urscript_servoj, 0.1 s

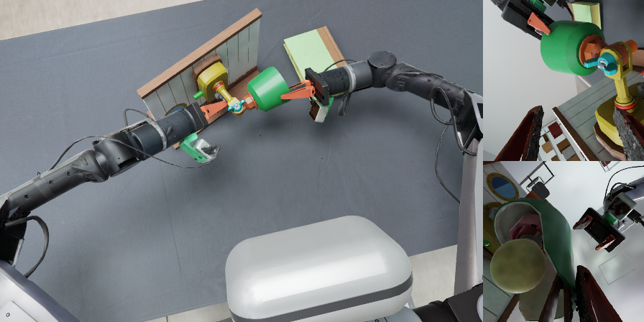R joints 20 142 -109 90 -59 106, 508 -127 227, -4 100 0, -79 -3 62, 3. L joints -33 136 -64 26 24 94, 493 42 278, 38 -82 -43, 18 52 -83, 51. Camera 164 69 1029, 26 -7 -96, -25 -97 0
servoj([0.3485, 2.4785, -1.8941, 1.5659, -1.0254, 1.8510]) # right
rq_move(247) # right
servoj([-0.5832, 2.3704, -1.1132, 0.4531, 0.4122, 1.6334]) # left
rq_move(110) # left

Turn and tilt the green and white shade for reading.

servoj([0.3632, 2.5286, -1.9836, 1.5510, -1.0874, 2.0138]) # right
rq_move(255) # right
rq_move(112) # left
